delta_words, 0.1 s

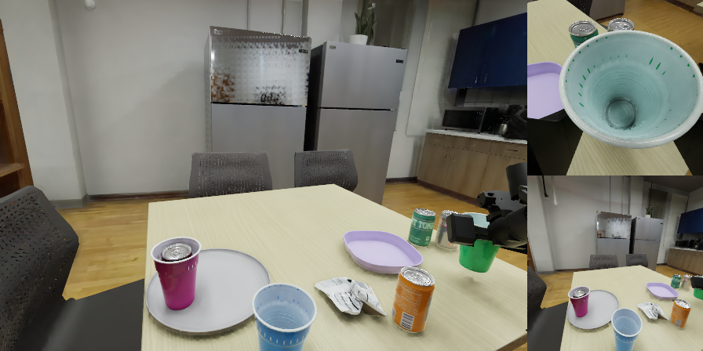R 510 286 526, 22 64 73, 96 -1 -29, 74. Camera 393, 1 26 96, 100 -3 0

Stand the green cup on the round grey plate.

R left 13 up 22 away 12 ccw 2 close 1
